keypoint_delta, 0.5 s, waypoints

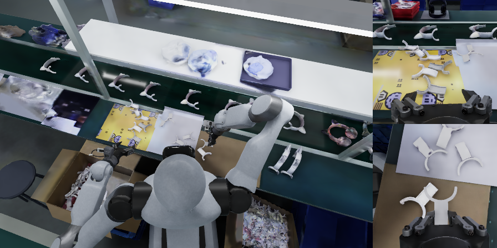R 147 1201 585, -17 98 3, 12 0 99, 26. L -355 1152 562, 20 58 79, 97 -2 -23, 90. Camera 1271, 0 85 52, 100 0 0

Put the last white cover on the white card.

R351509588496499516493498494
